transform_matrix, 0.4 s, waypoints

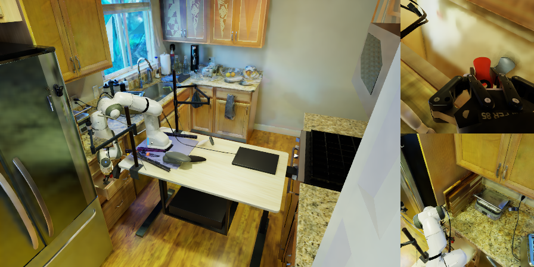R 292 292 -243, 45 -38 -81, -25 81 -53, 32. Camera -1023 1468 1090, 32 -80 -50, -93 -38 0
matrix: -0.859 -0.253 0.446 0.292 -0.439 0.813 -0.384 0.292 -0.265 -0.525 -0.809 -0.243; gripper: 0.032

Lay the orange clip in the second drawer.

matrix: -0.896 -0.205 0.395 0.290 -0.359 0.858 -0.368 0.270 -0.263 -0.471 -0.842 -0.261; gripper: 0.000
